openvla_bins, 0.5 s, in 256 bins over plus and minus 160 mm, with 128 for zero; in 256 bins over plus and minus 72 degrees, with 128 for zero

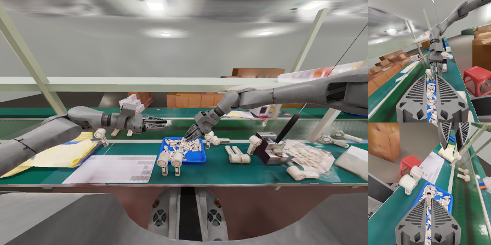R 18 101 642, -66 63 42, -36 -74 56, 14. L -104 10 556, 90 8 43, 25 72 -65, 28. Base. Camera 601, 0 -87 -50

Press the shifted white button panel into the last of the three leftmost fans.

106 101 77 128 102 155 0 157 171 124 156 152 109 64 128 128 128
